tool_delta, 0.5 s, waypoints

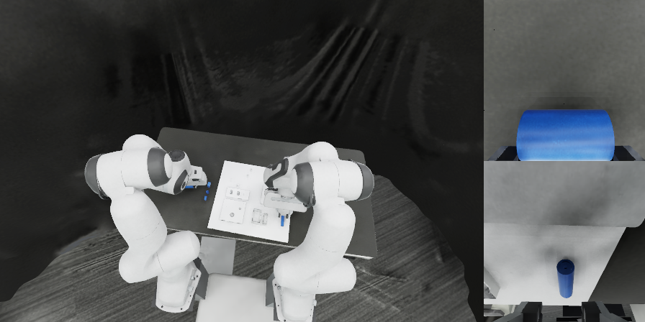R 220 1167 423, -10 69 -72, 99 0 -14, 29. L -250 1171 576, 1 100 0, 100 0 4, 57. Camera 1215, 2 85 53, 100 -2 0

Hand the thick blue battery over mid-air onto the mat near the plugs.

R519502511499501498502 L502503509500500500488
